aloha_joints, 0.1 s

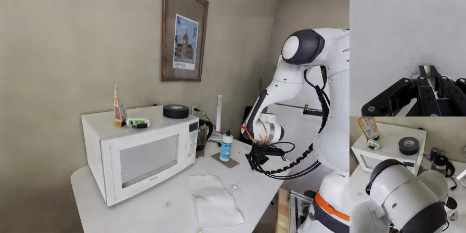R joints -45 22 -7 -146 17 169 -12, 250 -362 19, 0 0 -100, 84 54 0, 13. Camera 193 550 544, 57 -77 -28, -79 -61 4
[-0.784, 0.382, -0.128, -2.555, 0.303, 2.950, -0.207, 0.15]

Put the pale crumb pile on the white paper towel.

[-0.708, 0.257, -0.220, -2.590, 0.224, 2.848, -0.144, 0.14]
